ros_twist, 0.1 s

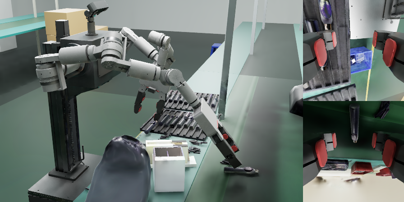R 812 -237 82, 60 13 -79, -19 98 1, 106. L 251 156 55, -25 0 -97, -96 7 25, 106. Camera 935 -1681 852, -32 88 -34, 94 34 0

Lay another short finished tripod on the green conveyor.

right_twist: {linear: {x: 0.007, y: -0.002, z: 0.003}, angular: {x: 0.00, y: 0.00, z: 0.00}}
right_gripper: {position: 0.106}
left_twist: {linear: {x: 0.006, y: 0.002, z: 0.009}, angular: {x: 0.00, y: 0.00, z: 0.00}}
left_gripper: {position: 0.106}
